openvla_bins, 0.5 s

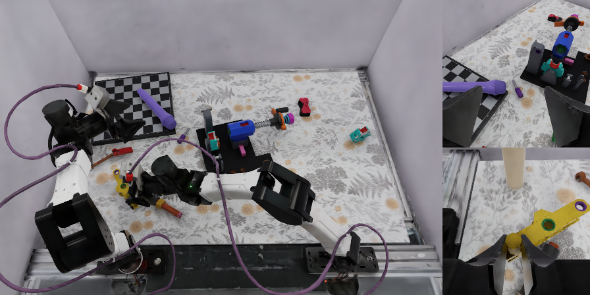R -273 147 914, -95 19 24, -3 -84 53, 17. L -253 -97 885, 75 -52 41, 66 63 -41, 80. Camera 963, -2 -51 -86

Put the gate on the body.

128 127 128 127 129 128 4 128 128 128 128 128 128 220
